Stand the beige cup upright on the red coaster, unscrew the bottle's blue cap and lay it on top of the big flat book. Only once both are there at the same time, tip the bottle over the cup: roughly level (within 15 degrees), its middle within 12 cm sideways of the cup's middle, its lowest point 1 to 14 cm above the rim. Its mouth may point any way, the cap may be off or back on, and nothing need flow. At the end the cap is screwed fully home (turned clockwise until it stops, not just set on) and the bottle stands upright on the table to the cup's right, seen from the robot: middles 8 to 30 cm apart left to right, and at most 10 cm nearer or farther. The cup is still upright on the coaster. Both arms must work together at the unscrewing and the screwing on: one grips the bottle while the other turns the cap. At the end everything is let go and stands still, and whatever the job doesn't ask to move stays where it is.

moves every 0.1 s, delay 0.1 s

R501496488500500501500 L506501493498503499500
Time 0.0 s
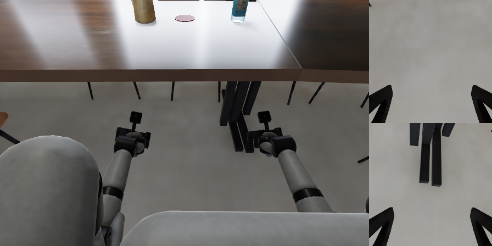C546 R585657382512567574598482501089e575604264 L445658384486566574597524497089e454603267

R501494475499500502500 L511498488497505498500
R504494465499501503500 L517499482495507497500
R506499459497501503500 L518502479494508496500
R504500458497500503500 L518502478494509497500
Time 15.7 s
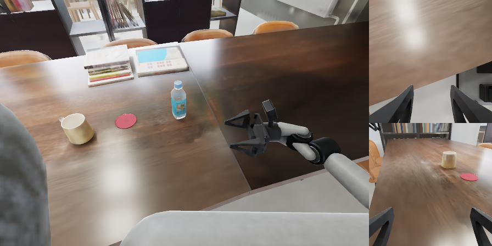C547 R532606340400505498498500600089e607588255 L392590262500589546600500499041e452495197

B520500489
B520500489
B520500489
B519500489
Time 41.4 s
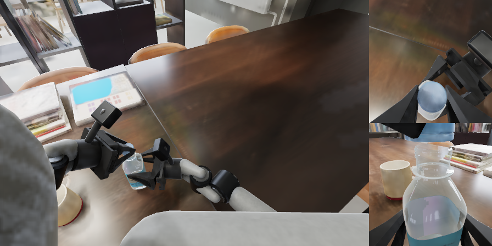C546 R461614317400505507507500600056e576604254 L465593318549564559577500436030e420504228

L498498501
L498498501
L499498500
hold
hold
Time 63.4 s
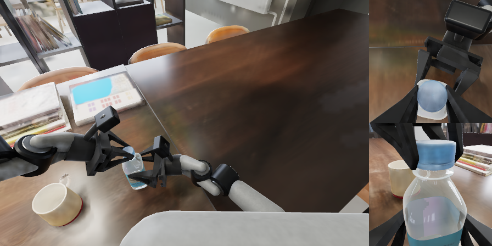C546 R461614317400504496496500600056e576603258 L465598318571564529539500408030e418506240

R500499499500493499490 L499501501500519500490e495506518
R500499499500493500490 L499500501500520500490e495507518
R499499499500493500490 L499501498499519500490
R499499499500494500490 L498501497499519501490
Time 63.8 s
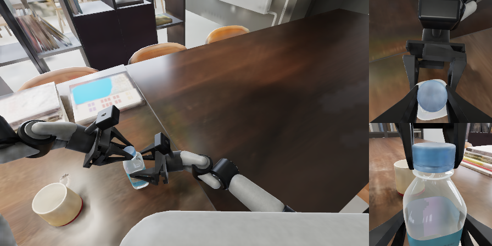C546 R461614317401505487487500599056e575602262 L465598318577564506508500400030e417509249

R500499500501494500490 L500499500500520500490
R500499499500493500490 L499500499500520500490
R500500499500493500490 L499500500500520501490
R500499499500494500490 L499500500499520501490
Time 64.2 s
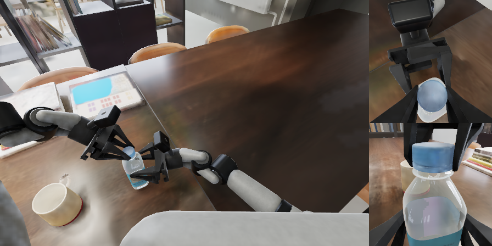C546 R461614317402504480480500598056e574601264 L465598317576564488484500401030e417511257

R500500499500494499490 L500500499499520500490
R500499499500493500490 L499500499500520500490
R500499498501493500490 L499500499500520501490
R501499499501493500490 L500500499500520501490
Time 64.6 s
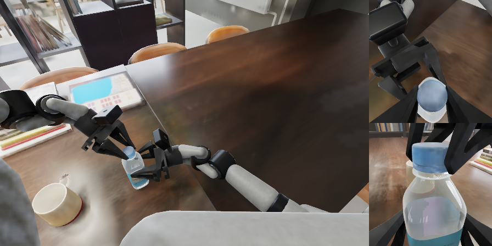C546 R461614317404504472472500596056e573601268 L465598317568564465454500411030e418516266

R501498499500493500490 L500500499500520500490
R500499498500493500490 L499499499499521500490
R500499497500493500490 L500500498499521500490
R500499497501493500490 L500499498499518500490
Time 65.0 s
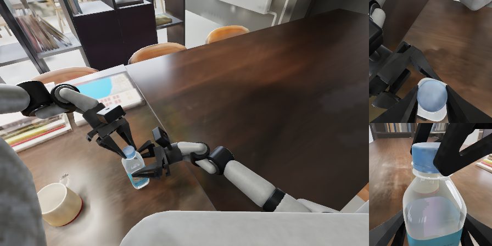C546 R461614317406504465465500594056e572600270 L464599317557564448432500426030e420520273

R500499497501494499490 L501499498500515500490
R500499497501496499490 L501499498500509500490
R500499497 L501499498499504500490
R500499497 L500499498
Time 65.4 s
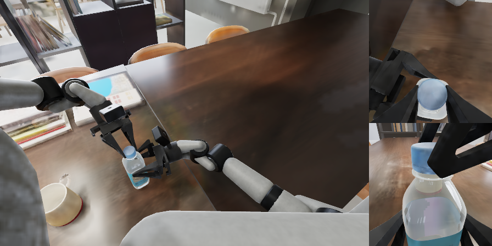C546 R461614317407504463463500593055e571599272 L465599317552564444426500432030e421521277

R500499497 L500499498
R499499498 L499499498
R499499498 L499499498
R500499498
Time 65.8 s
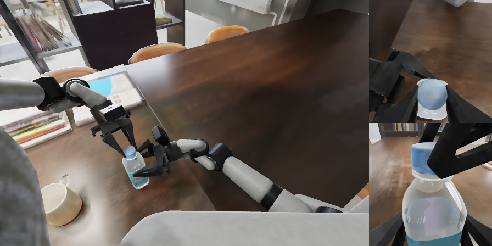C546 R461614317408505462462500592055e571599272 L465599317552564443426500433029e421522277

hold
hold
hold
hold
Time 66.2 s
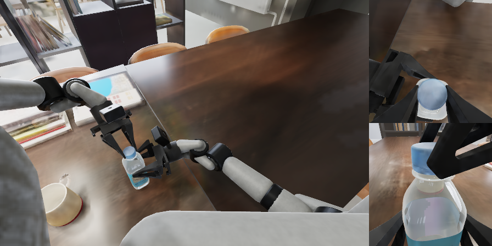C546 R461614317408505461461500592055e571599272 L465599317551564442425500434029e421522277

L500499500500500500532
L500499500500500500532
R500499502 L501499502501499500522
R500499504 L501499502501499500505
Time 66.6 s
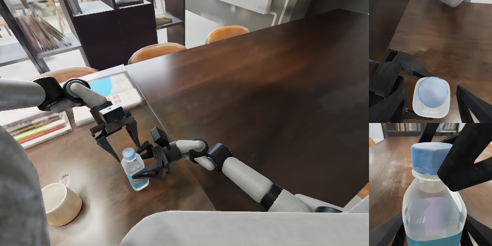C546 R461614316409505460460500592055e571599272 L464599316550564441424499435059e421522277

R500500503 L500499502
R500499503
R500499502
R500499502500501501536
R500499502500500501536
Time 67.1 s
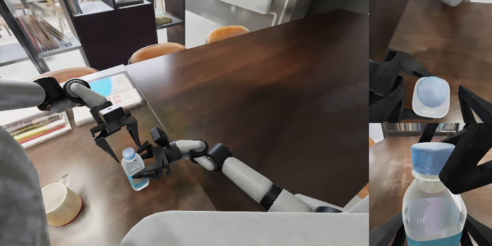C546 R461614316409505460460500592058e571599272 L464599316550564441424499435060e421522277

R500500501499500500532
R500500500499500500512
hold
hold
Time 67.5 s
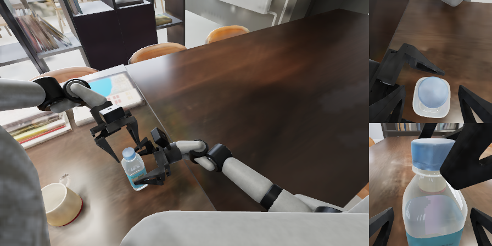C546 R461615316409505460460500592089e571599272 L464599316550564442425499434060e421520275

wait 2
L500487500500497500500
L500475500500493500500
R511498505 L494470495500487500500
R523497510 L486473490500483500500
R532498515 L480480484500482500500
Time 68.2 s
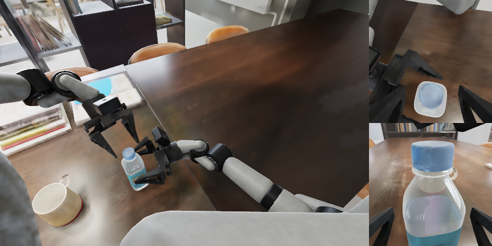C546 R464614317408504460460501592089e573599272 L463590314557564449434499425060e419515268

R533499515 L480482484500482500500
R520498509 L488488490500488500500
R517494507 L490490492500490499500
R517491506 L492490492500490499500
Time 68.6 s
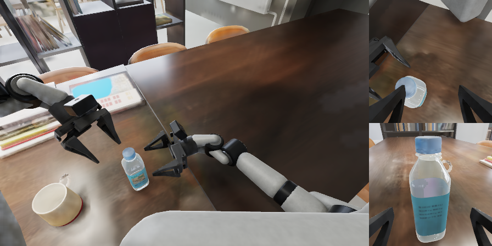C546 R473613321408504460460501592089e578597272 L457586309565565460448499414060e417509255

R519492508 L490490490500489499500
R514495507 L492492494500492500500
R511495504 L496493496500495499500
R510494503 L498495497500496499500
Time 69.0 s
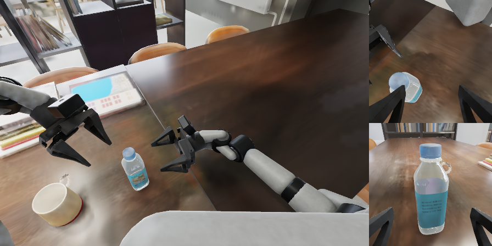C546 R479611324408504460460500592089e581596272 L453583307569565467458499409060e417507249

R509494504 L498496497500496499500
R508495504 L498496497499496499500
R508496503 L498496497499496499500
R508495504 L498496497500497499500
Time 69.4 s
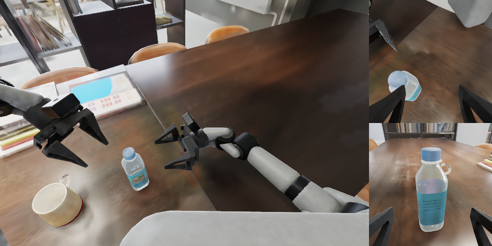C546 R482609325408504461460500592089e582595272 L452582305570565470462499408060e417506246

R508495503 L498496497500497499500
R505497502 L500497499
R503499501 L501498499
R502499501 L502498500
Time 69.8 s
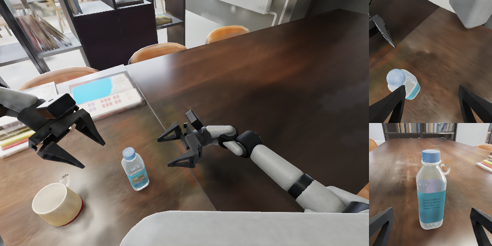C546 R483608326408504461461500592089e583594273 L451582305571565472463499407060e417506244

R502499501 L501498500
R502499501 L501498500
hold
hold
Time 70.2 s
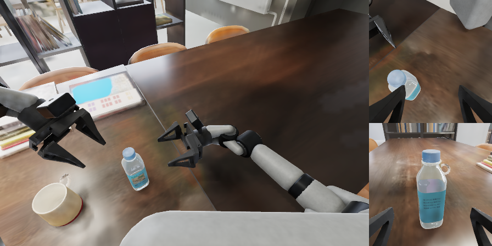C546 R483608326408505460460500592089e583594273 L452582305571564472464499407060e417506244

hold
hold
hold
hold
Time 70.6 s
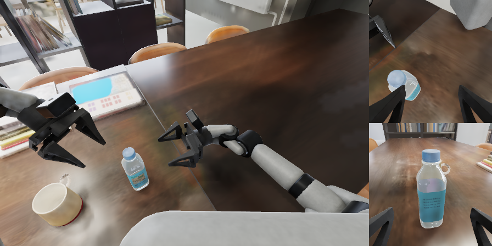C546 R483608326408505460460500592089e583594273 L452582305571564472464499407060e417506244

hold
hold
hold
hold
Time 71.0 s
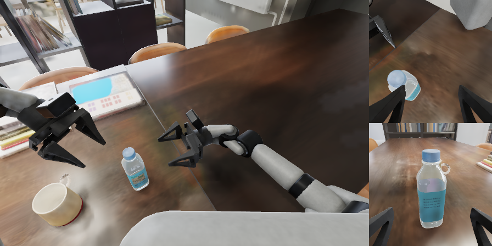C546 R484608326408505460460500592089e583594273 L452582305572564472464499407060e417506244

hold
hold
hold
hold
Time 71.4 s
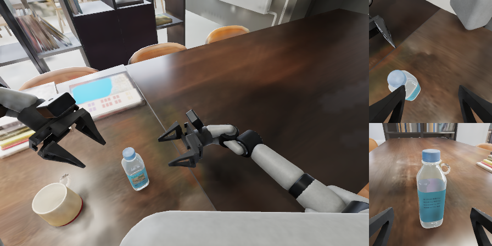C546 R484608326408505460460500592089e583594273 L452582305572564472464499407060e417506244

done
